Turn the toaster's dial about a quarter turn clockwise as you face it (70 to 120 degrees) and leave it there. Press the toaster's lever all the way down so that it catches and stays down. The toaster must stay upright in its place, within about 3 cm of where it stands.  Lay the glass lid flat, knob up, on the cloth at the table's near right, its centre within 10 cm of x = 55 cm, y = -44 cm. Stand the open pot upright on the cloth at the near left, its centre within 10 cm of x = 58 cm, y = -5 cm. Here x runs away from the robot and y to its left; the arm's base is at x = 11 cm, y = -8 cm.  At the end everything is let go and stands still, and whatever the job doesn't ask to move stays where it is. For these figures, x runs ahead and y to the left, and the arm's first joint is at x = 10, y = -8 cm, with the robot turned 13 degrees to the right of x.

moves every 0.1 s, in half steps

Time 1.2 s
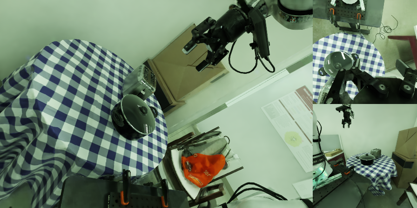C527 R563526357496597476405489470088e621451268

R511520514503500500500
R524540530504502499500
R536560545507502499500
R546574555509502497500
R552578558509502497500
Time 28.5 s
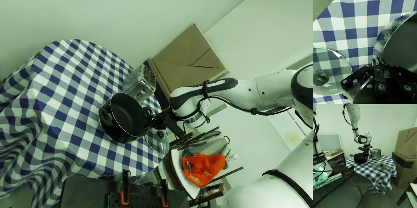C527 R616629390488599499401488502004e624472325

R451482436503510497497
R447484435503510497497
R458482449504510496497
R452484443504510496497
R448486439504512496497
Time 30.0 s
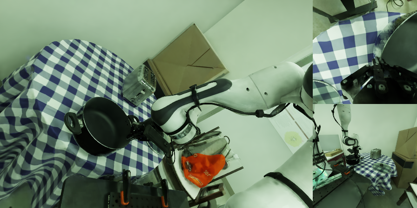C527 R595633364489599499401489511004e615469321

R492516500504506499497
R490518501504504499497
R490518501504504499497
R490518504504504499497
R490514504504506499497
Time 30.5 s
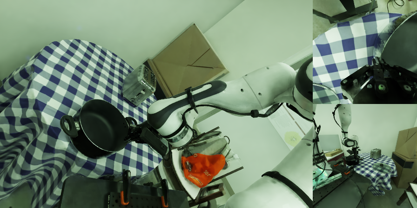C527 R595636362490599500401490511004e614471324

R491508508503506500497
R491508508
R493508507
R493508507
R493508507
R493508507
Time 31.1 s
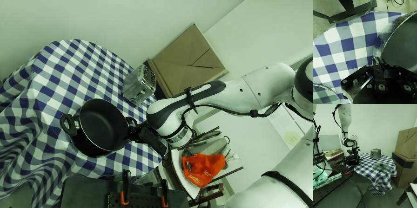C527 R594636363490599500401490513004e614472324

R494508506
R496508504
R496506504
R497506503
R497506503
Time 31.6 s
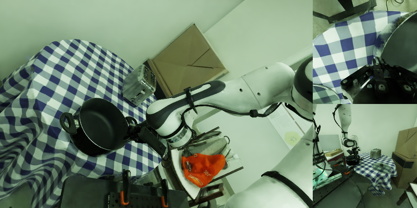C527 R594636363489599501402489514004e614472324

R497506503501498499540
R497506503501498499540
R500506500500498500537
R504506493499498499527
R507500490499498499517
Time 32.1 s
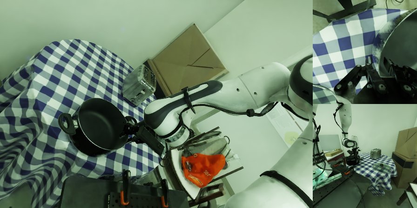C527 R593638364489599501401489513041e613473326

R507496493499500499508
R507494496
R507494496
R506494494
R503494494
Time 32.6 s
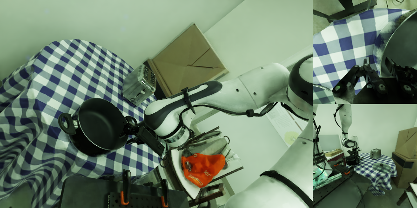C527 R594638364490599501401490513045e614474326

R500494494
R500492494
R499492496
R500464497
R501438499
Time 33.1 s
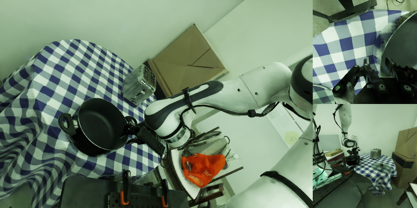C527 R594636364490599501401490513045e613472323

R500404500
R500378500
R501378530504498496500
R502388557509496492500
R504428578510496487500
